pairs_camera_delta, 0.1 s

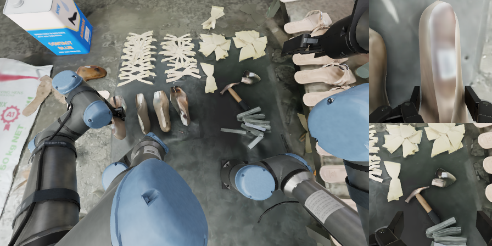R 326 -199 393, 4 -24 97, 100 5 -3, 88. L -343 -15 699, 4 36 93, -97 22 -5, 57. Camera 751, -2 -23 -97

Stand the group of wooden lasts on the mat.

L: position x=+2 y=+7 z=+25 rotation rx=+0.0 ry=+0.5 rz=-0.1 grip=-41
